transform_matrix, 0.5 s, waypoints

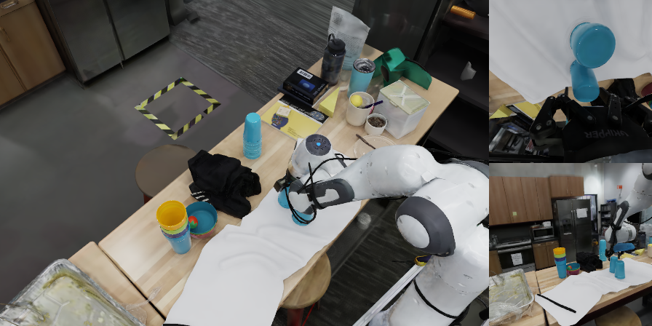R 538 -80 107, 26 -7 -96, 14 99 -3, 76. Camera 79 520 1262, 44 -38 -81, -66 -75 0
matrix: -0.954 0.143 0.264 0.538 0.129 0.989 -0.071 -0.080 -0.271 -0.034 -0.962 0.107; gripper: 0.076

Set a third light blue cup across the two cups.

matrix: -0.951 0.156 0.268 0.588 0.138 0.987 -0.085 -0.090 -0.278 -0.044 -0.960 0.209
